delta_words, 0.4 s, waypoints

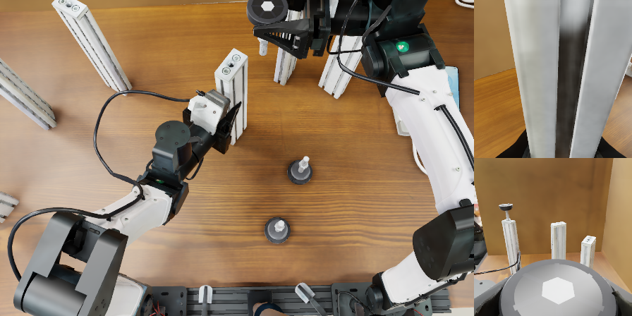R 27 477 372, -100 0 4, 4 2 100, 57. L -24 733 357, 55 20 81, 83 -1 -56, 30. Camera 911, -2 95 31, 100 2 0

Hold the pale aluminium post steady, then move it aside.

R left 2 up 1 near 7 ccw 2 close 13 L down 2 near 5 tipaway 0 close 16
